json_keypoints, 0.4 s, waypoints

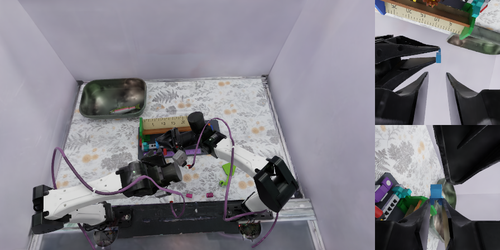R 254 65 217, -20 95 -24, 33 29 90, 19. L 197 72 252, 64 -7 -77, -19 95 -24, 26. Camera -81 -27 966, 48 -3 -88, -4 -100 1
{"right": {"points": [278.4, -48.9, 245.7, 248.1, 59.4, 199.6, 260.9, 70.9, 234.7]}, "left": {"points": [120.3, 80.5, 343.3, 192.9, 94.1, 246.0, 201.4, 50.3, 257.1]}}

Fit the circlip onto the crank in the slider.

{"right": {"points": [278.5, -48.9, 245.8, 251.3, 62.2, 208.1, 257.9, 68.1, 226.1]}, "left": {"points": [149.9, 81.5, 312.6, 222.3, 91.7, 215.3, 230.1, 53.7, 225.4]}}
